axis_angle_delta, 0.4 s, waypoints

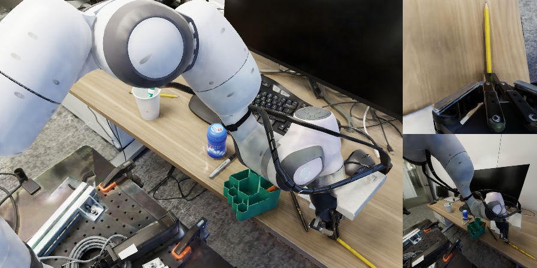R 586 -333 18, 0 -40 -92, -100 1 0, 6. Camera 71 -407 817, 48 49 -73, 70 -71 -1

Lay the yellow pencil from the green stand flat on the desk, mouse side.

position: 0.0 0.1 0.0; rotation: 0.96 0.03 -0.27 0.2; gripper: 2.4
